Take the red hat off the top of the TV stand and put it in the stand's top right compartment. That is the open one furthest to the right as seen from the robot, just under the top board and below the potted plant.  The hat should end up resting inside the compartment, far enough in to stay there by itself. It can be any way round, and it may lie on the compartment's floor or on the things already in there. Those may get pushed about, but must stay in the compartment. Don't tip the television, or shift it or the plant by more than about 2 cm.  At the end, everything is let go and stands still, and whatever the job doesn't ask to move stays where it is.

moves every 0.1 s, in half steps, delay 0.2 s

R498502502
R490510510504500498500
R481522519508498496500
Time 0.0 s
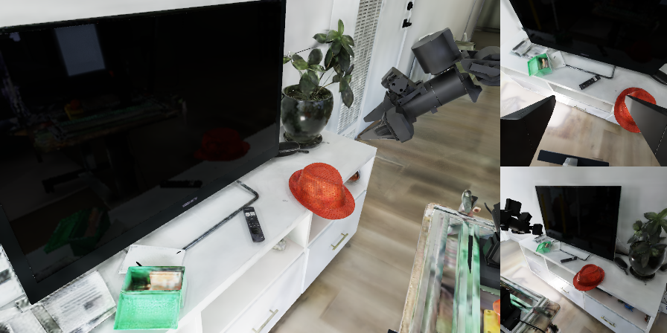C533 R564583418428564527535500594086

R473536529514496494500
R465548539518496493500
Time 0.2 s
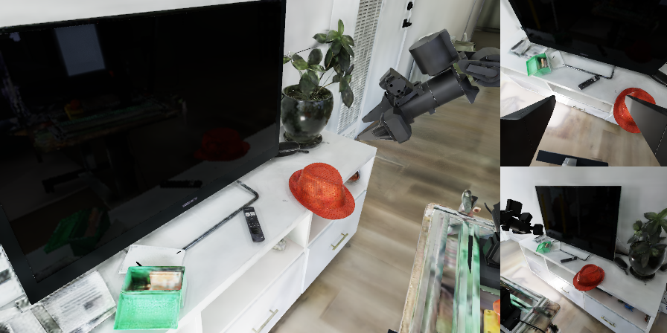C533 R562585419429565528535497594086

R462560547520496491500
R462572553522496489500
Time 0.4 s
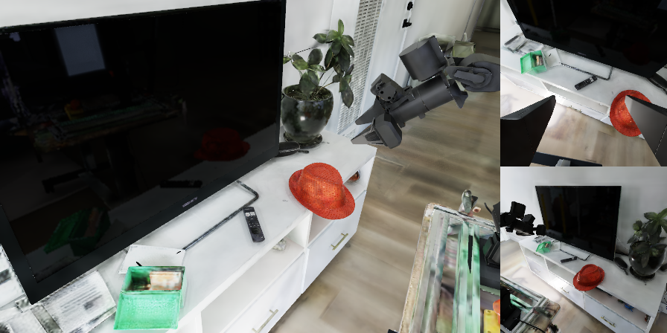C533 R559589423430565531533490594086

R464580557526494485500
R468592559527492483500
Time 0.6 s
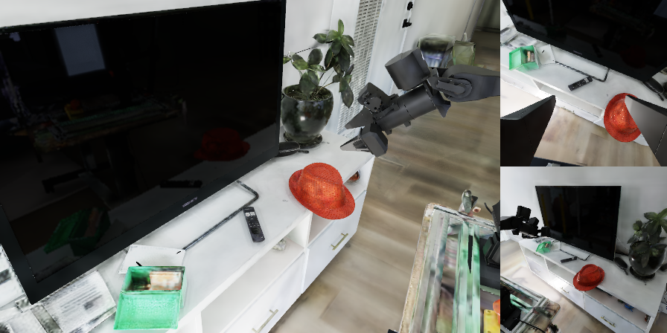C533 R555597428432565534531482594086

R474600561529492483500
R484610563529494481500
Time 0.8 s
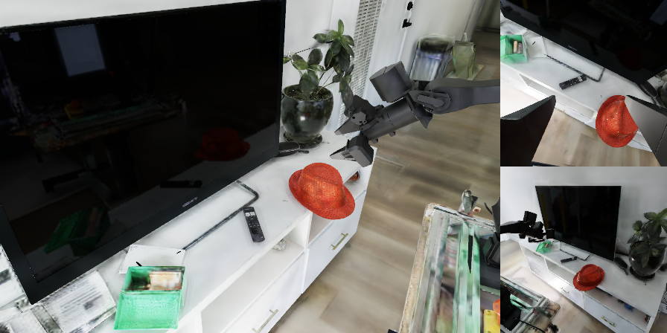C533 R552606434435565539527472592086

R494614560529492479500
R504616556529492477500
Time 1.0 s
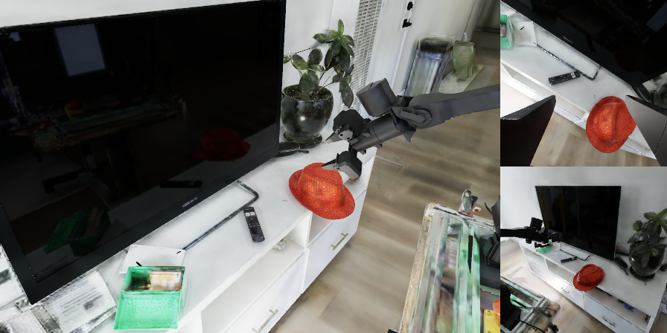C533 R550617441438565544522461589086

R514616552529492475500
R526612547529492473500
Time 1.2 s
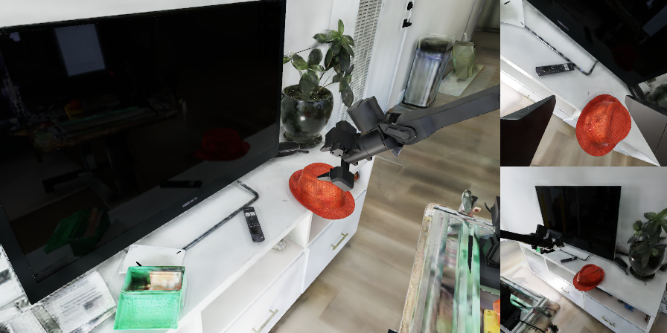C533 R550626445441565547517453587086

R535610541527492473500
R545604535527492473500
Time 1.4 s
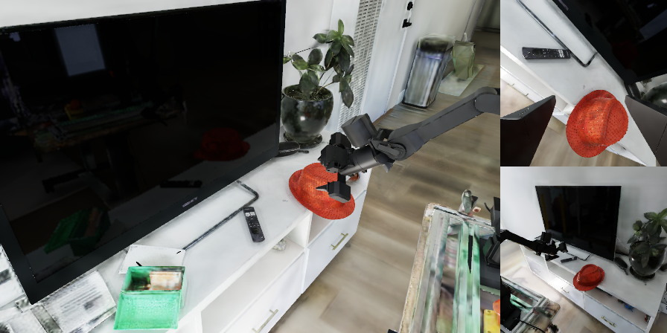C533 R553640451446566553508441581086

R551598526525492473500
R555588518523494473500
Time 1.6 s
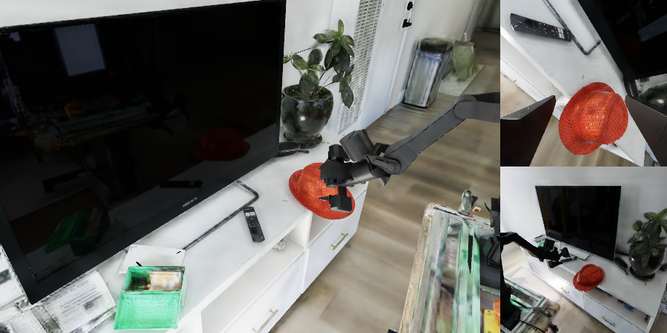C533 R557651454451565557500434575086

R556578514521494475500
R558568510517494475500
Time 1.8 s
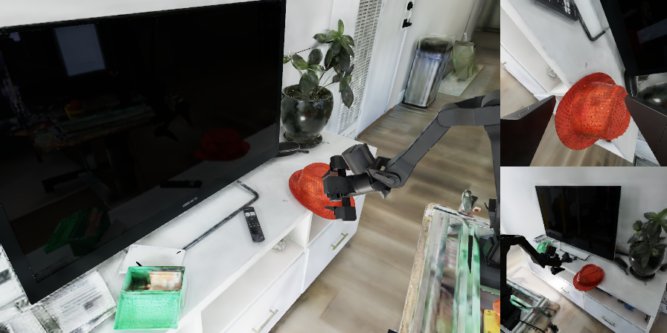C533 R563660457455565562491428569086

R554558504515494479500
R550546502513496480500
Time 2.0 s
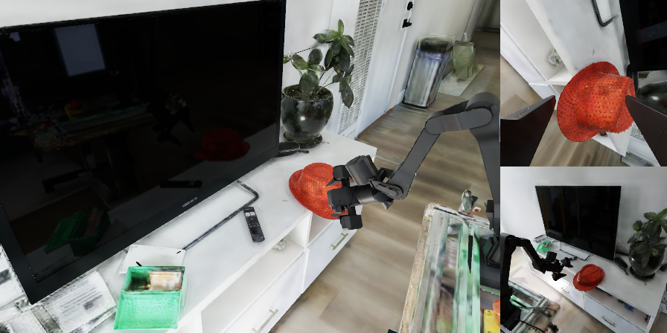C533 R568667458459564565483425564086

R544538499511496484500
R534528499510496486500
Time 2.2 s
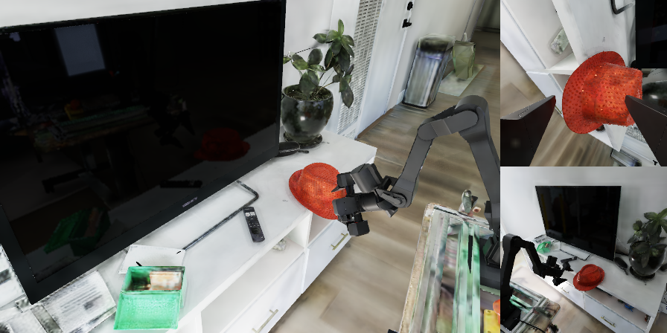C533 R573671458462564566478424561086

R528520499508498490500
R516510499504500494500
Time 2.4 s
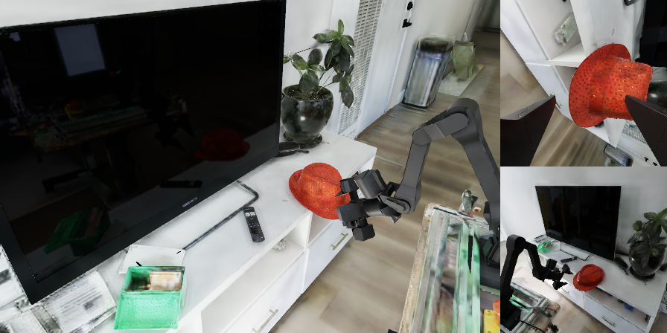C533 R578675458464564569472423557086

R506504500
hold
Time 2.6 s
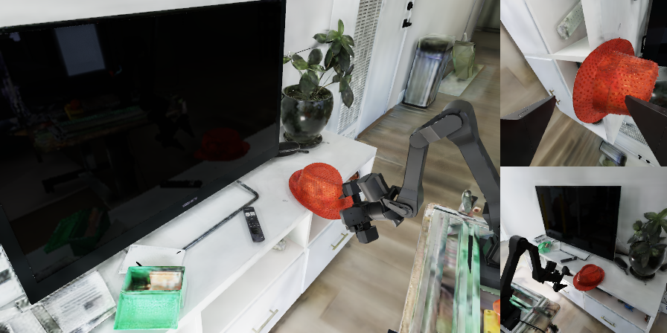C533 R579676457466563570470422555086

hold
hold
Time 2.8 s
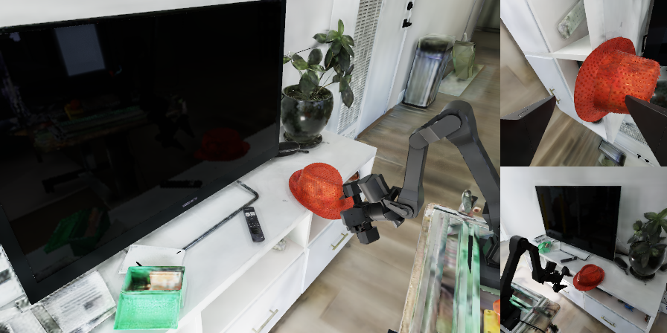C533 R579676457466563569470423556086

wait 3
R494510502504500502493
R490518506508500504493
R488524508510498506493
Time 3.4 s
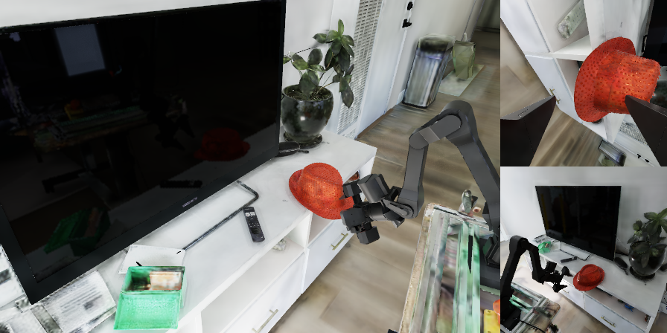C533 R579677458466563570470422555080

R486522508512498506500
R488522508512500506490
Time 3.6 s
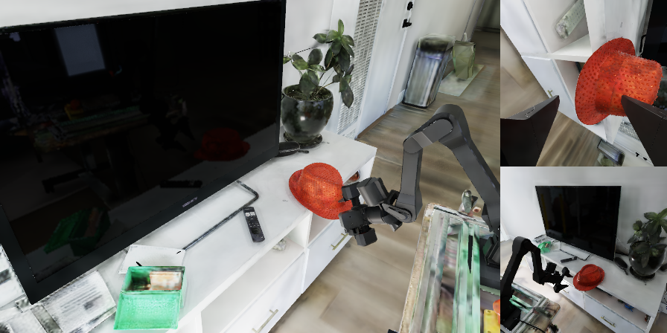C533 R578679458464560572472420552077

R486522508510500506500
R488520512510500504482
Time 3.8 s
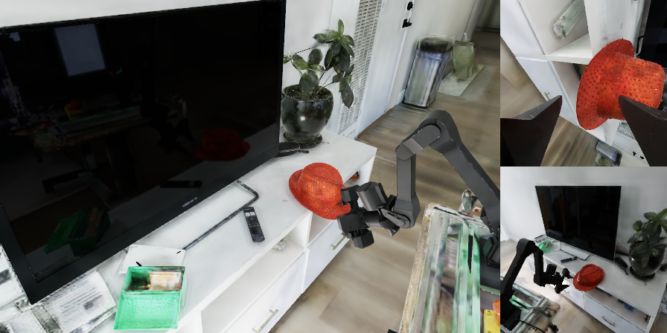C533 R577681459463556574473417549071

R487516518510500504489
R487514520510500506481
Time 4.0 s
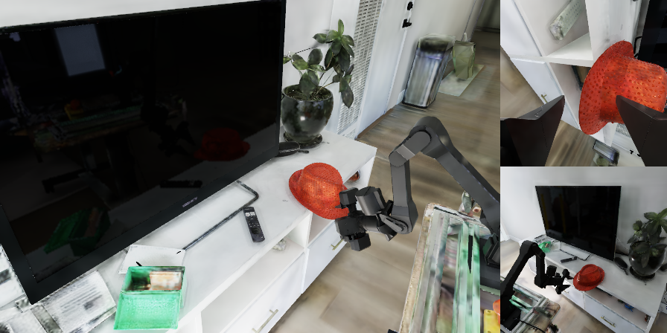C533 R575684460462553576475415546058

R489512522510500506492
R491512522508500504482
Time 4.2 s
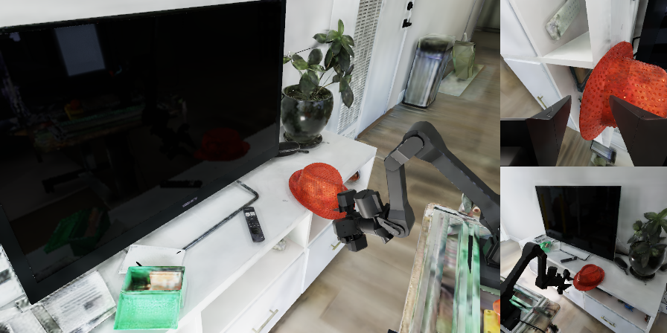C533 R574685462461549578476413543045

R489510522508500504494
R492494514506500502490
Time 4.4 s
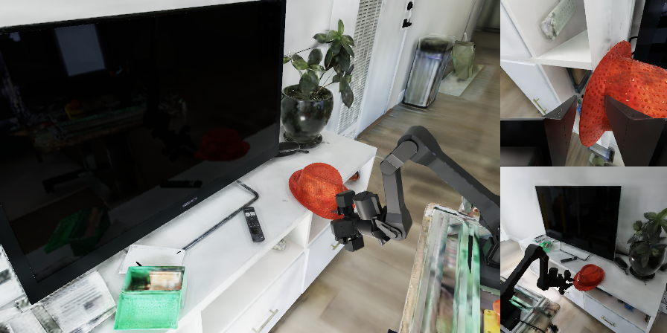C533 R573686465461546580478411540033

R496478506506500502500
R498474502504500502495
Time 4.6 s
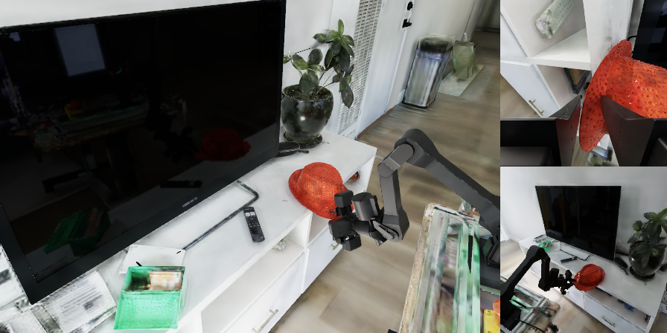C533 R572687466460544581479410538026

R498472502506500504500
R498472504506500502500
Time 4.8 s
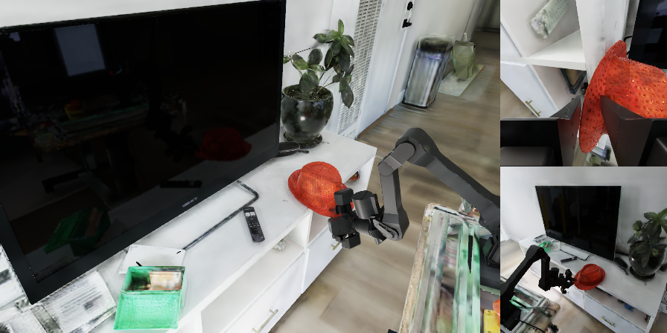C533 R572684467460542581479409537022

R498470504506500502500
R498470504506500502500
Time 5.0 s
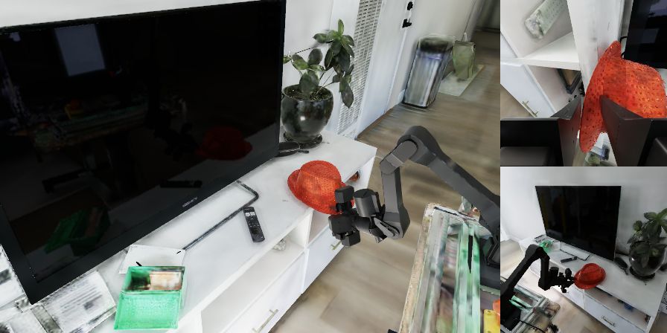C533 R572681467459540582481408535022

R500472504506500502500
R498472504506500504494
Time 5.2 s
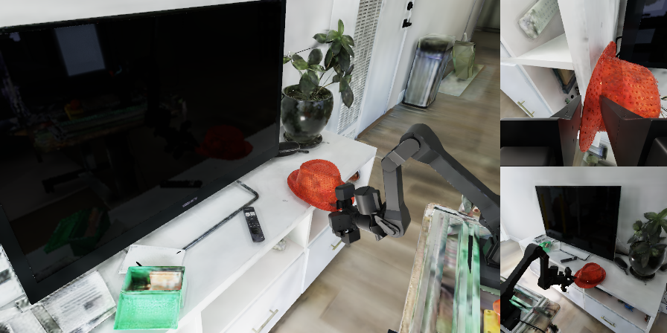C533 R571678468459538583481408533022

R498472504506500504494
R498474506
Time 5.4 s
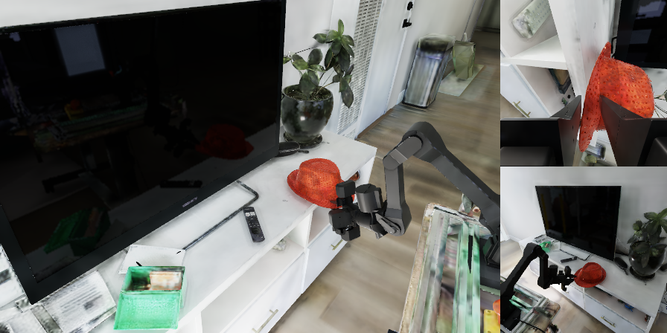C533 R571675468459536584482407531016

R498472508506500502500
R496472506506500502500
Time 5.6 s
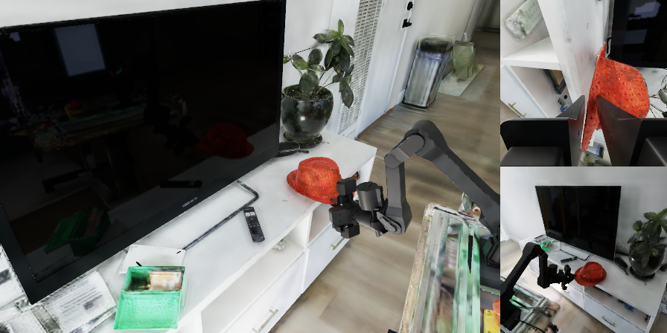C533 R571672469458534584483406530014

R494472506506500502500
R496470508506500504500
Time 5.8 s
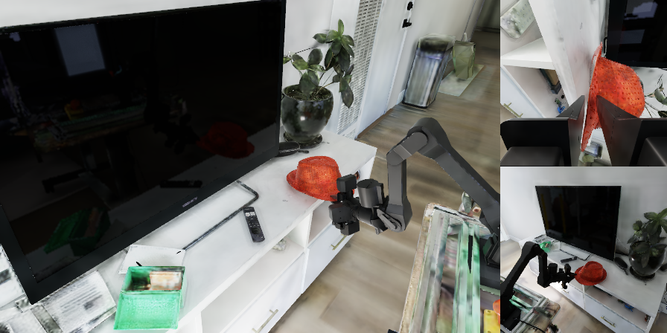C533 R570670469458532585484405527014

R498474510
R496472510506500502486
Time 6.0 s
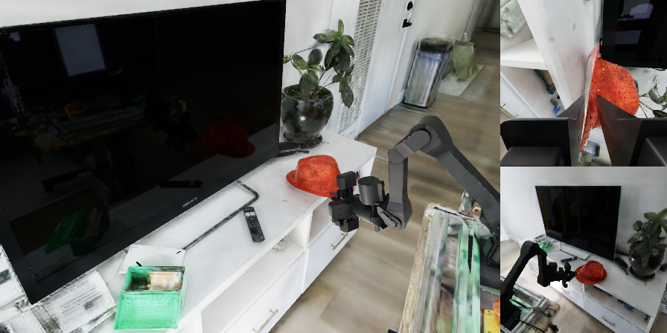C533 R570667470458530586485405526014

R494472510506500502486
R494482506504500502494
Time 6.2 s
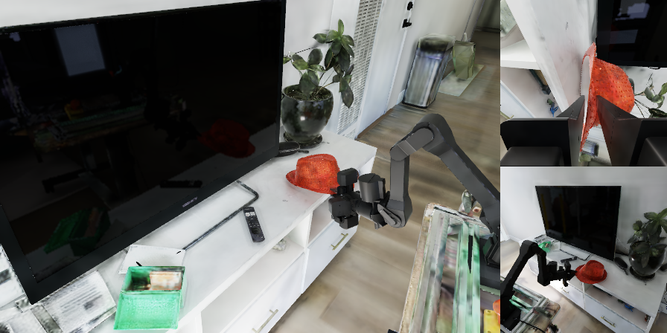C533 R570664471458528586486404524006

R496484508504500502500
R496480510
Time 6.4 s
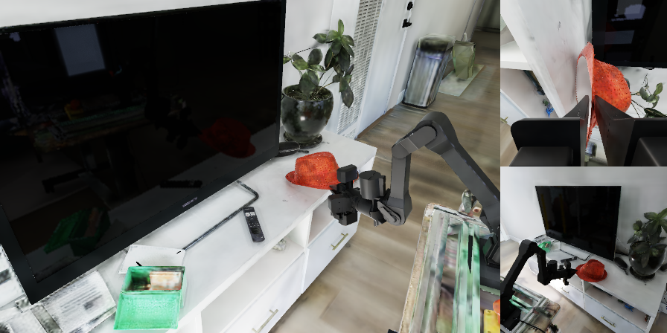C533 R569661472457526587487403522004

R496484508
R498482504502500500497
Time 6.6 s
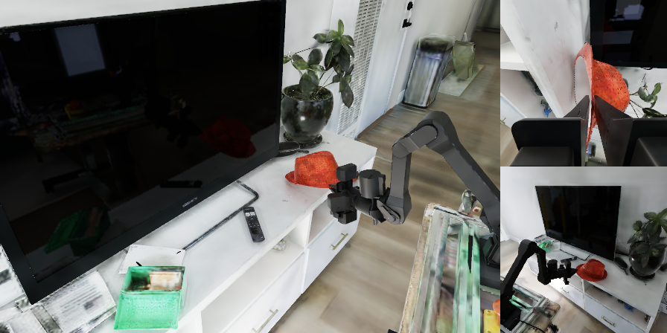C533 R569660473457525587488403521003

R498478504
R498474502
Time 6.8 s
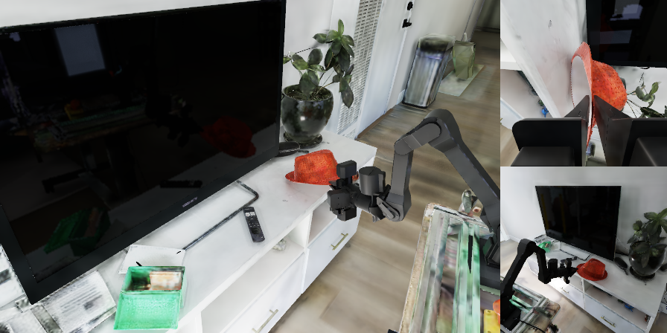C533 R568658474457524587487403521003

R500474500
R500482500
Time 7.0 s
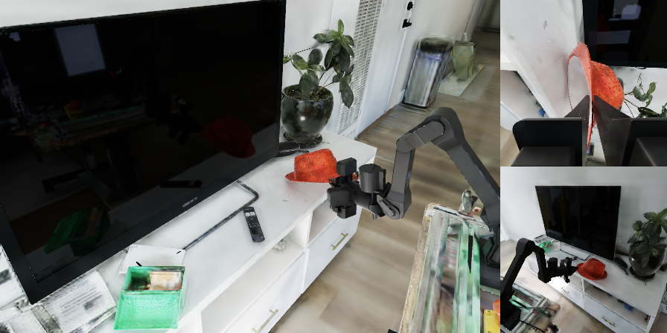C533 R568656474457524587487403521003

R502494500
hold
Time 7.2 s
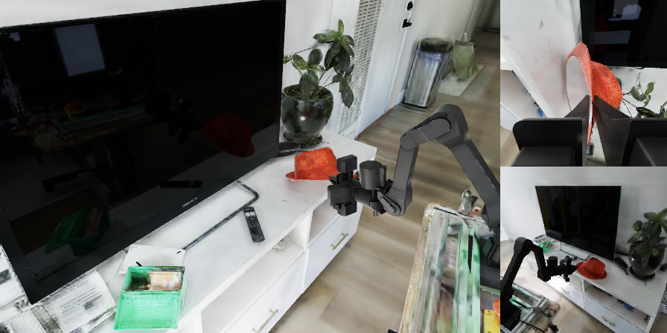C533 R568653474457524587487403521003

hold
hold
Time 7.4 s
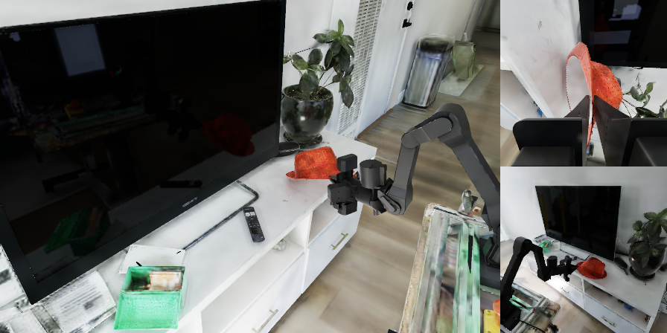C533 R568654474457524587487403521003

hold
R510494500496502510497
R520486499495506518497
R524486499493508522497
R524486499491508522497
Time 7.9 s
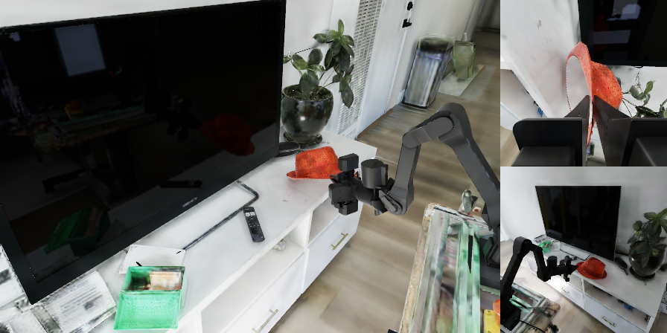C533 R570652474457523587493403523003

R526486499491506522497
R524488501491506520497
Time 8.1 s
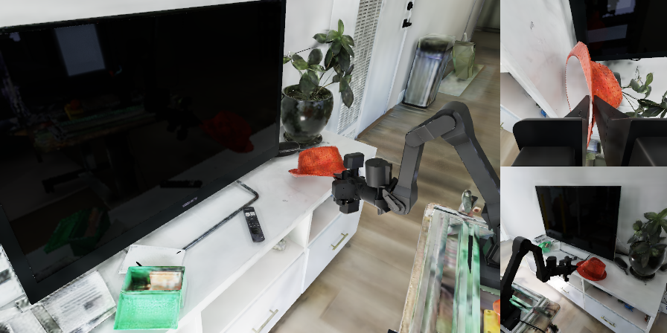C533 R572651474458523588499403524003

R524486499491508520497
R524486497491508520497
